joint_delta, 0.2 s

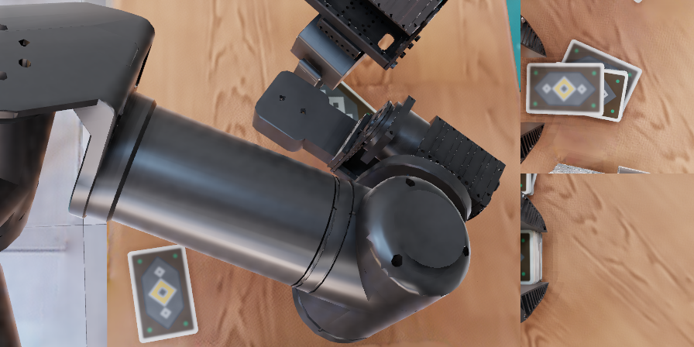R joints -87 -8 101 -65 -128 72 -37, 432 -6 33, 0 0 -100, 72 -70 0, 53. L joints -71 16 -105 -123 161 -73 78, 283 -19 23, 0 0 -100, 79 -61 0, 69. Camera 150 194 696, 26 -20 -94, -6 -98 19

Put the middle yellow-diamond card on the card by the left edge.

R500500500500500500500494 L505501497504498505494501
